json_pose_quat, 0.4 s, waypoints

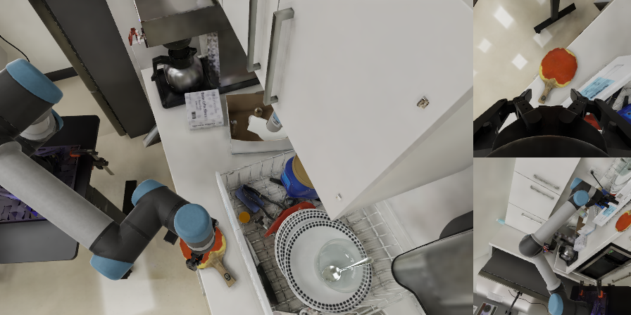R 652 -337 159, 0 0 -100, 48 88 0, 85. Camera 730 -513 1076, 4 45 -89, 100 -7 0
{"arm": {"position": [0.652, -0.337, 0.159], "rotation": [0.000, -0.247, -0.969, 0.000], "gripper": 0.085}}

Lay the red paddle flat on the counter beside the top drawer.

{"arm": {"position": [0.676, -0.392, 0.084], "rotation": [-0.002, -0.463, -0.887, 0.001]}}
